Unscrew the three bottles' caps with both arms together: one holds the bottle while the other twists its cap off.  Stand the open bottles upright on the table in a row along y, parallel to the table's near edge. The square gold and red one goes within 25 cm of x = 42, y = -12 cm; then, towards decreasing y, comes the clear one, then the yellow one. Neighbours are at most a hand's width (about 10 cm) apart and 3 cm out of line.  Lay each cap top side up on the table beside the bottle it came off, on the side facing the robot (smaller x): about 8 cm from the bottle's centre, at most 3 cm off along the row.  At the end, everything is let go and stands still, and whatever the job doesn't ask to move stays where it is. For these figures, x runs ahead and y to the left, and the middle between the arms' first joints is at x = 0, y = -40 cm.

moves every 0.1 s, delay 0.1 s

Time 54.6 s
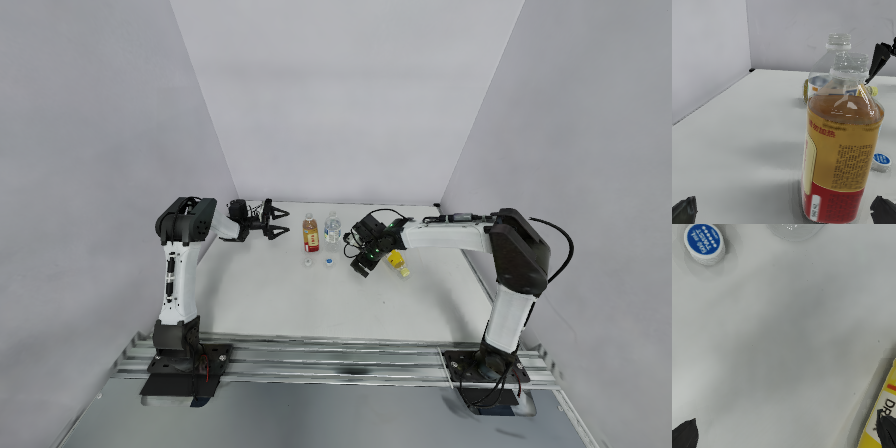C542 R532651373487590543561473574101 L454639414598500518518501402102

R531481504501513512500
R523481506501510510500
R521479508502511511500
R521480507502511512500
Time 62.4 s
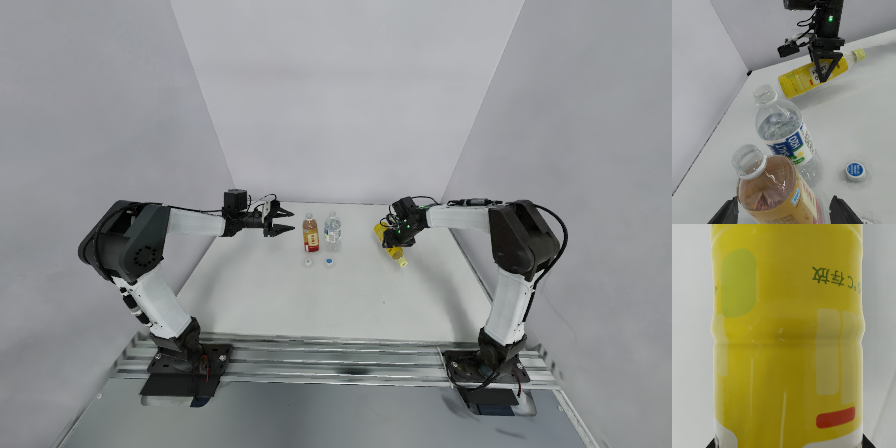C542 R559656393481593531597513520054 L466618389596518523514540409053

R488486493484511508490 L514485467512506514500
R485483493484513509490 L516477467515508514500
R484482492483515509490 L517471468517510515500
R486484493486512508490 L514473475516509512500
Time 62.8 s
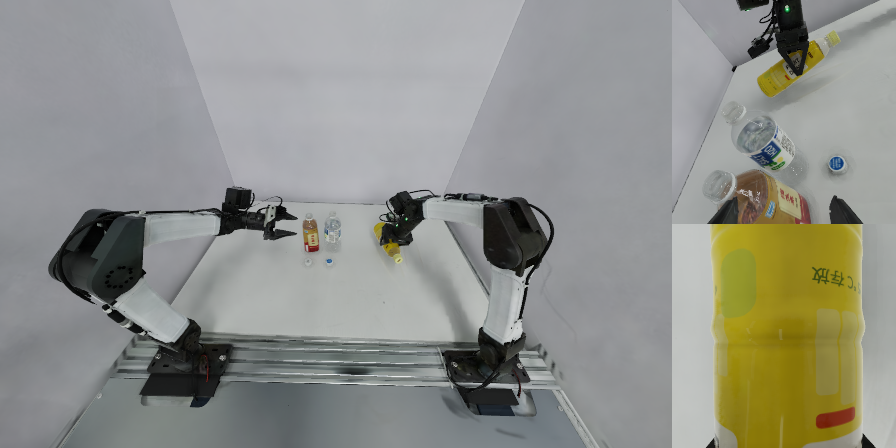C542 R555654392478595520598521506054 L471615379593530520503549413053

R482483492485514508490 L515470471517510513500
R478483490483516509490 L515471469518511514500
R471480490481518510490 L519469466519513516500
R467479489481520510490 L520465465521515517500
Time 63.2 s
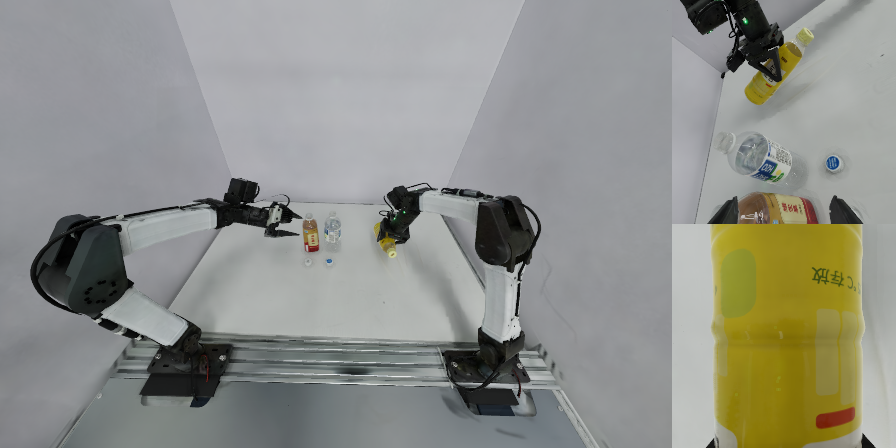C542 R551650393474596512595528488054 L477609372590540515487560421053

R463480483480520510490 L518469467522515517500
R459480479479521510490 L515474468521515518500
R457480476479521511490 L514479470520515519500
R456480476479522511490 L514481472520514520500
